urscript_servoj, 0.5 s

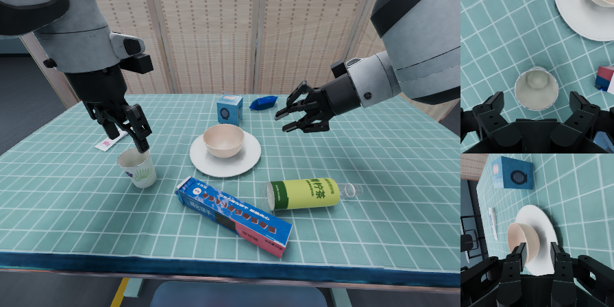R joints 108 -50 -110 -139 19 161 -63, 522 -117 105, 18 77 -62, -13 -60 -79, 32. L joints -11 -9 8 -157 5 149 -28, 397 232 124, 1 3 -100, -41 -91 -3, 85. Camera 110 -11 362, 74 7 -67, 7 -100 -2
servoj([1.8867, -0.8691, -1.9263, -2.4297, 0.3394, 2.8186, -1.0990]) # right
rq_move(158) # right
servoj([-0.1929, -0.1534, 0.1450, -2.7371, 0.0937, 2.5962, -0.4880]) # left
rq_move(1) # left

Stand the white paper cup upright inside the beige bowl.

servoj([-0.1907, -0.0930, 0.1579, -2.7365, 0.0350, 2.6412, -0.4976]) # left
